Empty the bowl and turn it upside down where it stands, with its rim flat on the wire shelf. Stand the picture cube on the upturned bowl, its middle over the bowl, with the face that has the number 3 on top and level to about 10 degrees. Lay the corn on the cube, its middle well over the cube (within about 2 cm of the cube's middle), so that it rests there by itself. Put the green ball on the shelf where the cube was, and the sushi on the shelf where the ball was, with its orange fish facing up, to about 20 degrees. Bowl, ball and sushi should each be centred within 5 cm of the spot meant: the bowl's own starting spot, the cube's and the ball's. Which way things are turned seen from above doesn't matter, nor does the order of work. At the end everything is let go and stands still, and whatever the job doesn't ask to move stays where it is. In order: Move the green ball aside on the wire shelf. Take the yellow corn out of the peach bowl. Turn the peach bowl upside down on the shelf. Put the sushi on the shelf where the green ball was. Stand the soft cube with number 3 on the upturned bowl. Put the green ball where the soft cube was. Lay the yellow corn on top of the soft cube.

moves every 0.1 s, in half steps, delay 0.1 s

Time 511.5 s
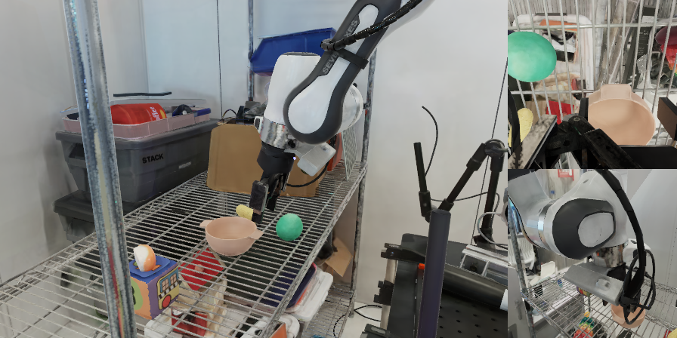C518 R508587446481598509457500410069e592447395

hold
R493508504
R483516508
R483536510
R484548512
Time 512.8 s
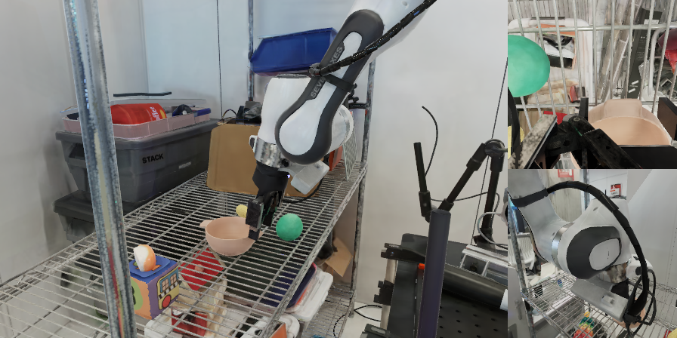C518 R506598448483598508456500410069e587455399

R499516498
R501516498
R501512498
R500506500
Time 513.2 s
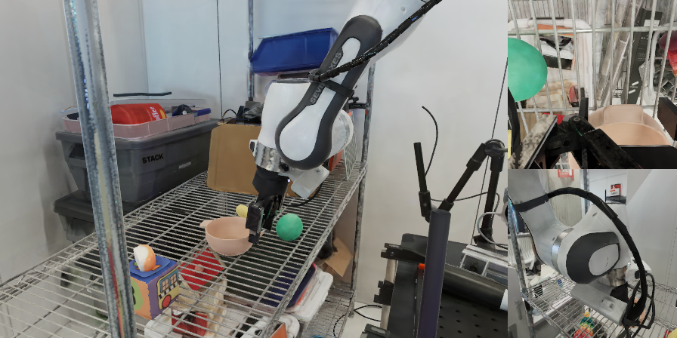C518 R506600447483598508457500410069e586456399

hold
hold
R498500499503500505460
R498500499503500505460
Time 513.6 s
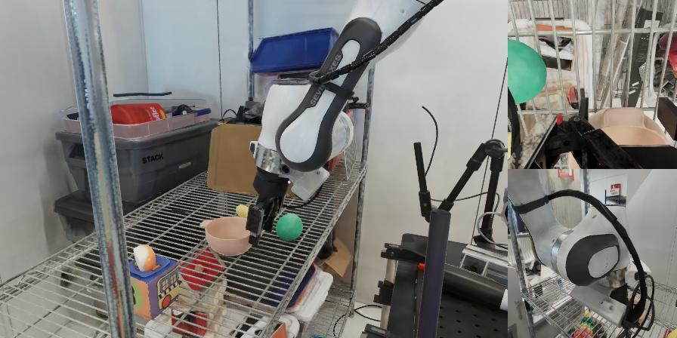C518 R506601448483598508457500410066e586456399

R501500498501500502460
R503502497502500501460
R503500497502500501460
R504500499500500500460
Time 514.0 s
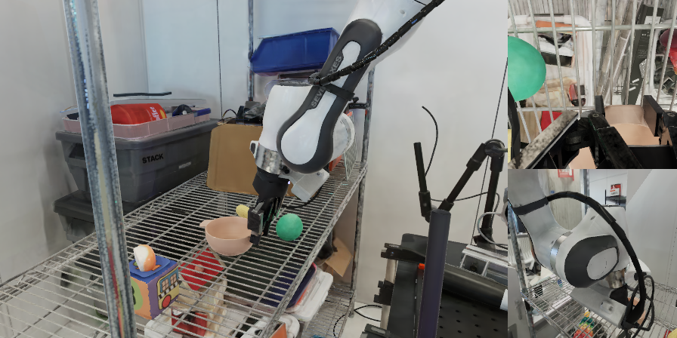C518 R506601448481598509457500410042e586456399

R504500499500500500460
R504500499501500498460
R504500499
R504500499
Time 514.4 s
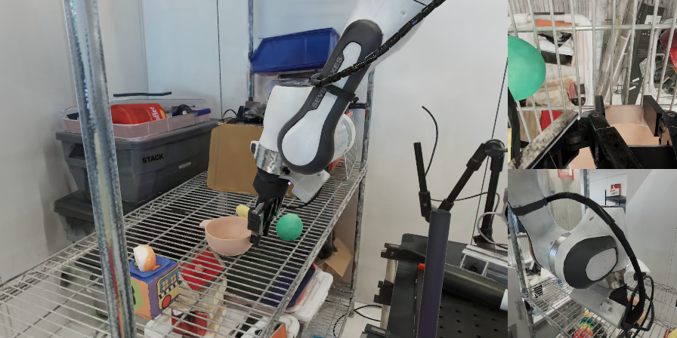C518 R506601448481598509457500410042e586456399

R504500499
R505500497
R505500497
R505500497
R504500499
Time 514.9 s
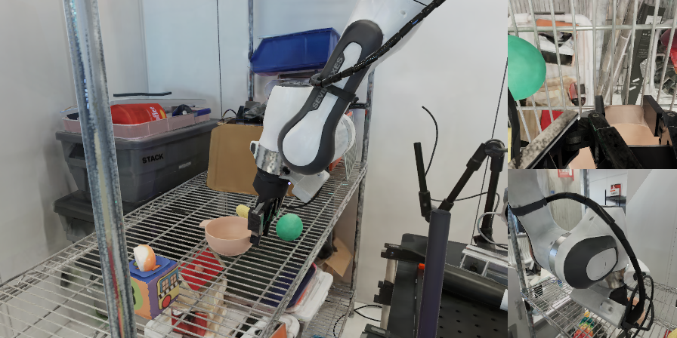C518 R506601448481598510457501410042e586456399

R504500499
R504500499
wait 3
R505488489498506499490
R510478480498514499490
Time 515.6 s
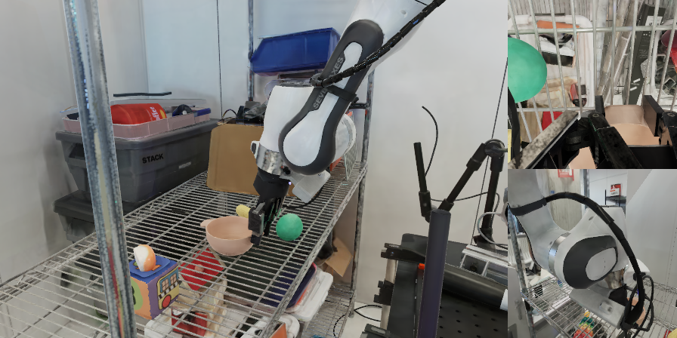C518 R506601448482598510456501410042e586456398

R504470470498528499490
R493464465499538502490
R480462461501546502490
R469464462501550504490
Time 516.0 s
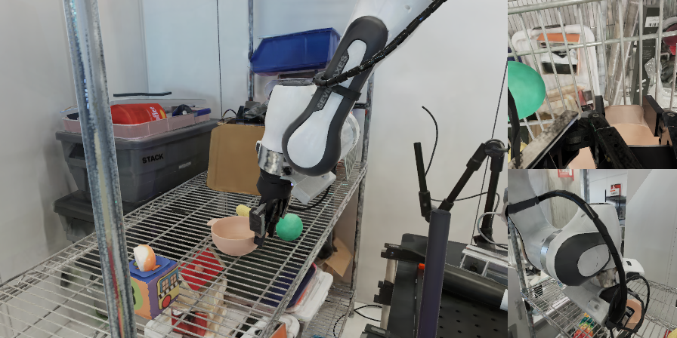C518 R508599444485598512442501418042e584454393

R457480469499552504490
R448496477499554504490
R449500482499554504490
R446502485499554504490
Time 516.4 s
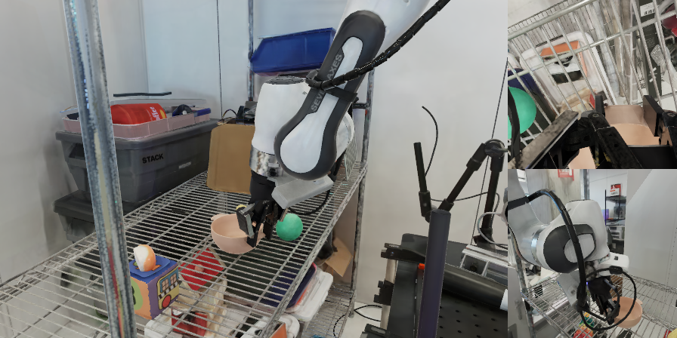C518 R505597438489598516423502437042e580453384

R446508485499554504490
R446512487499550504490
R450514492499538504490
R454516495499530504490
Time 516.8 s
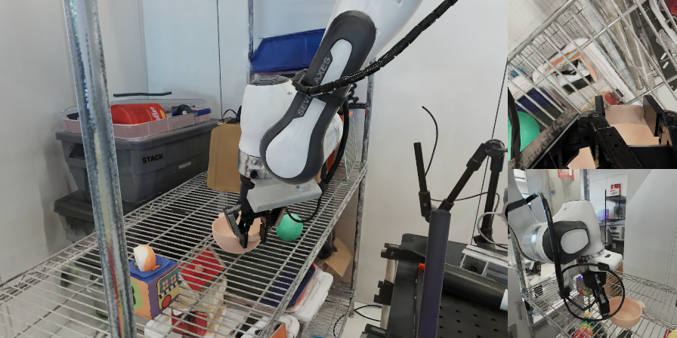C518 R502597435493598519409502458042e576454378

R457518498499526502490
R457518498499526502490
R455518496499524504490
R459516491499524504490
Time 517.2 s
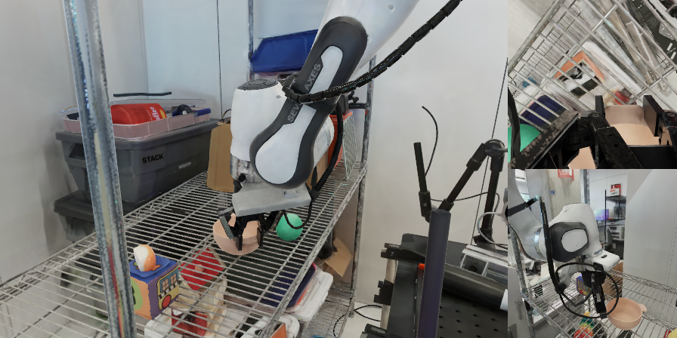C518 R500598435496598520404502471042e573456374

R462516487499524504490
R467512491499516504490
R469510493499510504490
R469510498
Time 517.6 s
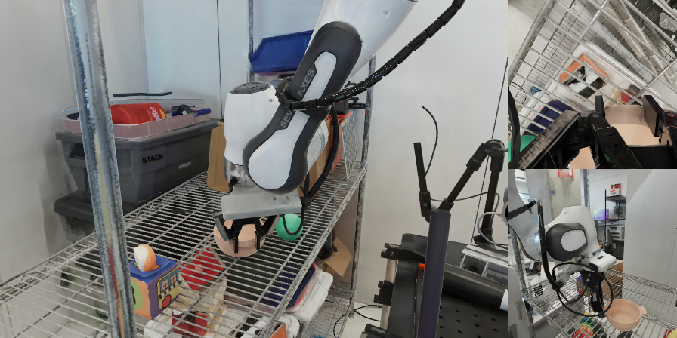C518 R499599433497598521402501480042e572458372

R471508500
R471508500
R471508498
R474508497
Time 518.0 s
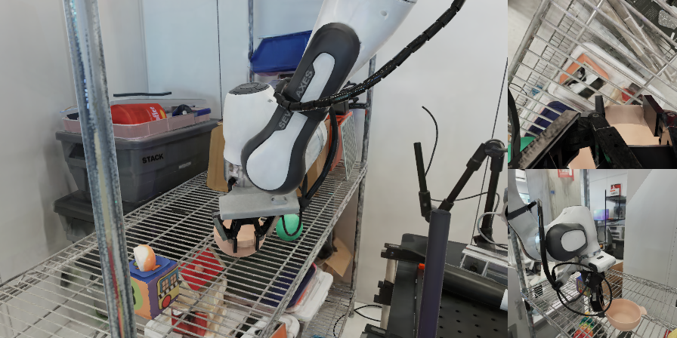C518 R497599434497598521402501482042e571459372

R480508497
R488506497
R496504499
hold
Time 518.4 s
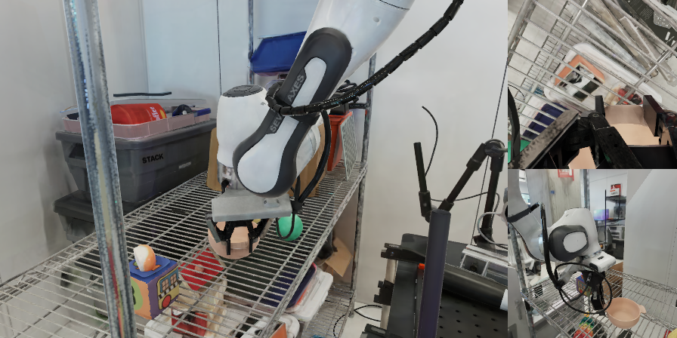C518 R495601434496598521402500482042e570460372

R502498499
R504498499
R504498499498498499523
R504498499498500499523
